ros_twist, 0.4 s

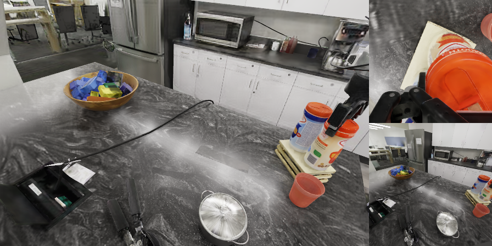R 229 -24 204, 0 1 -100, 45 89 1, 76. Camera 383 597 526, 41 -70 -59, -84 -54 6

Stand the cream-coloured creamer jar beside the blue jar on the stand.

twist: {linear: {x: 0.002, y: -0.001, z: -0.001}, angular: {x: 0.00, y: 0.00, z: 0.00}}
gripper: {position: 0.060}
